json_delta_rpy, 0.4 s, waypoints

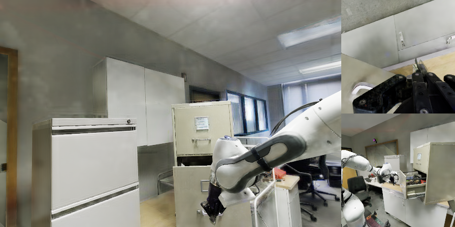R 476 -45 246, 30 -4 -95, 29 96 5, 3. Camera 46 524 628, 75 -66 8, -65 -75 -5

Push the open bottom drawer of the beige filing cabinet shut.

{"arm": {"position": {"x": 19.2, "y": -38.6, "z": 19.9}, "rotation": {"roll": 6.4, "pitch": -14.1, "yaw": -23.6}, "grip": 0.00}}
